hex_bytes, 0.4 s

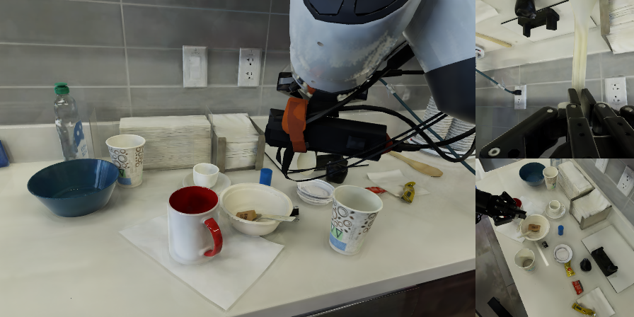R 144 123 502, 22 46 86, -97 0 24, 10. Camera 407, 3 44 90, 100 -7 0

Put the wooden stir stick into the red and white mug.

850A597896867FF74CFFE
